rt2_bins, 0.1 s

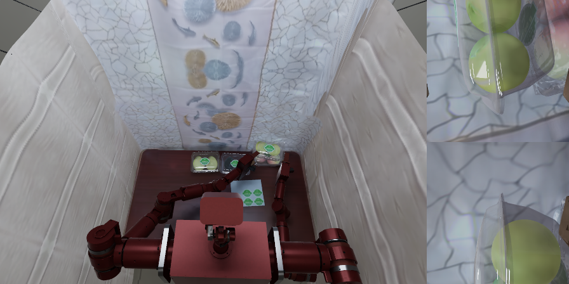R 553 -355 152, 97 -26 1, 1 -1 -100, 72. L 554 -186 152, 70 -67 -26, -18 18 -97, 72. Camera -130 0 1373, 54 3 -84, 3 -100 -2

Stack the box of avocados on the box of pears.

0 123 127 127 128 128 130 1 126 130 128 128 128 128 1
